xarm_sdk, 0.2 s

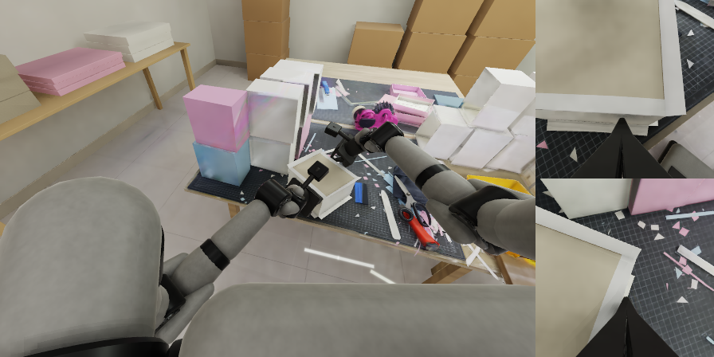R 669 -173 88, 38 43 -82, 82 -57 9, 0. L 495 -75 78, 51 -54 -66, -76 -65 -5, 0. Base. Camera 63 60 604, 70 0 -72, 1 -100 0
right.set_servo_cartesian([668.8, -172.7, 88.4, 174.0, -34.4, 58.8])
right.set_gripper_position(0)
left.set_servo_cartesian([495.2, -75.4, 77.9, -175.4, -48.2, -52.9])
left.set_gripper_position(0)
base.move(0.0, 0.0, 0.0)

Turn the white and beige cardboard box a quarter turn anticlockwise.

right.set_servo_cartesian([672.6, -157.6, 90.4, 173.5, -34.6, 62.2])
left.set_servo_cartesian([488.7, -88.6, 78.5, -175.2, -48.5, -51.2])
